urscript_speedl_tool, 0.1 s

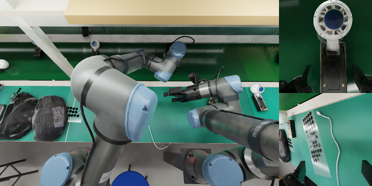R 154 651 254, -77 64 6, 64 77 -6, 87. L 192 740 531, 5 93 37, 99 0 -13, 68. Camera 764, 0 92 40, 100 0 0

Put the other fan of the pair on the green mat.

speedl(in_tool([0.000, 0.000, 0.000, 0.00, 0.00, 0.00]), a=5) # right
rq_move(0) # right
speedl(in_tool([0.000, -0.001, 0.038, 0.00, 0.00, 0.00]), a=5) # left
rq_move(68) # left
